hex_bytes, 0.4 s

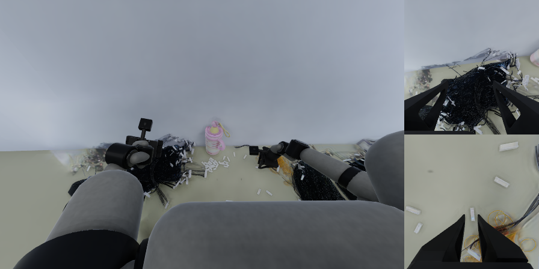R 308 648 400, -25 97 4, 18 1 98, 25. L -232 477 397, -12 66 74, 98 21 -2, 89. Base. Camera 678, 0 72 69, 100 0 0

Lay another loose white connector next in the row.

7D281787C8017F67FCBB8800800800800800800034800800800
